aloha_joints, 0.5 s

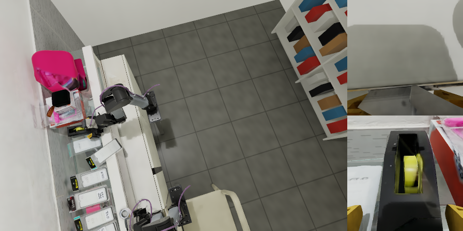R joints 10 112 24 68 11 5, 411 -270 242, 94 -3 -33, -3 -100 -1, 79. L joints 4 100 7 48 7 5, 278 311 158, 70 -7 -71, -7 -100 3, 44. Camera -32 80 1418, -7 -23 -97, -96 29 0
[0.078, 1.751, 0.119, 0.831, 0.126, 0.086, 0.48, 0.178, 1.947, 0.423, 1.186, 0.194, 0.079, 0.85]

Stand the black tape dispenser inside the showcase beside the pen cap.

[0.068, 1.711, 0.122, 0.791, 0.076, 0.072, 0.44, 0.162, 1.977, 0.439, 1.202, 0.177, 0.057, 0.40]
